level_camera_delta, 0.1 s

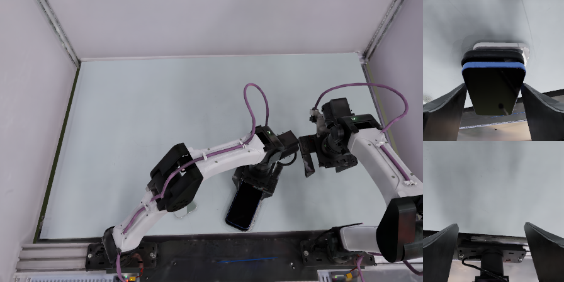R 306 860 379, -3 98 18, 99 0 16, 88. L 102 926 341, -2 100 2, 91 3 -41, 71. Camera 972, -2 87 48, 100 2 0

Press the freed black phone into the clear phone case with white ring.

R500500500 L471464499501487498486
